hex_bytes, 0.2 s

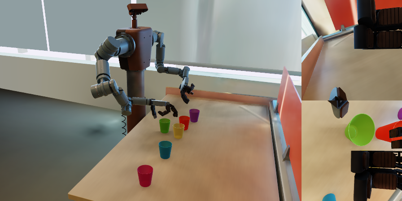R 81 726 1669, -4 99 -14, -98 0 22, 113, tips -76 -53 120, -109 -179 111, -87 -195 105, -14 -82 62, 6 -92 53. L 360 755 2215, 89 46 -3, -9 11 -99, 146, tips -81 47 121, -118 210 87, -92 222 82, -12 83 61, 8 92 53. Base. Head -31 54. Camera 842, 0 34 94, 100 0 0

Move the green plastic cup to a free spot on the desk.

7F17FB874800800800332800800800800800800800800800800800800800800800800800800800800800021800800800800800800800800800800800800800800800800800800800800
